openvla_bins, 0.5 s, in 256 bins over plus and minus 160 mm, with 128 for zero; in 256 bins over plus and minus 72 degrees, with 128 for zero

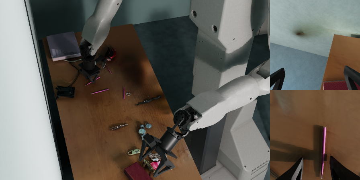R -234 -56 2231, 0 70 71, 67 53 -52, 41. L 49 272 1520, -61 79 11, -54 -51 68, 89. Base. Camera 1544, 0 -71 -70

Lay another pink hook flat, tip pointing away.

129 131 127 128 128 128 120 128 128 128 128 128 128 252 128 128 128
